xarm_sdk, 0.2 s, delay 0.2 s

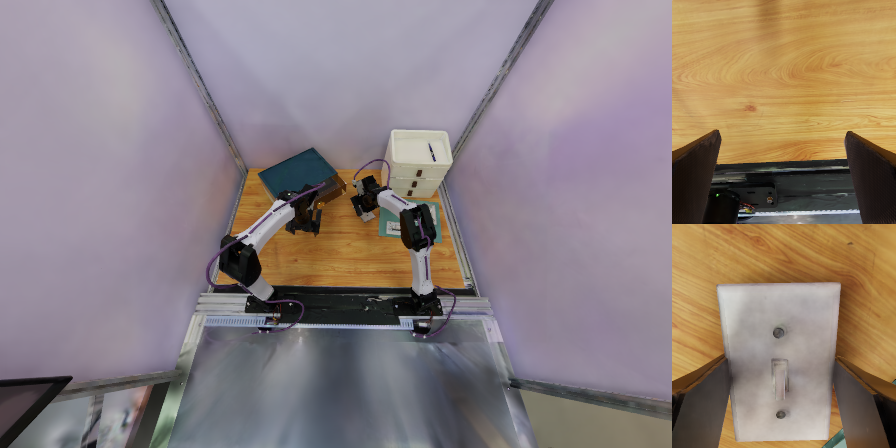R 467 -105 25, 41 25 -88, 51 -86 0, 69. L 272 168 145, 24 -1 -97, -8 -100 -1, 85. Camera -158 25 954, 50 1 -86, 2 -100 0
right.set_servo_cartesian([466.8, -104.9, 25.0, -179.8, -28.8, 30.5])
right.set_gripper_position(690)
left.set_servo_cartesian([272.4, 167.8, 145.2, -179.4, -13.8, -5.0])
left.set_gripper_position(850)

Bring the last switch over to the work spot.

right.set_servo_cartesian([466.2, -105.4, 64.4, -179.8, -28.9, 30.5])
right.set_gripper_position(557)
left.set_servo_cartesian([272.2, 168.0, 144.9, -179.4, -13.7, -5.0])
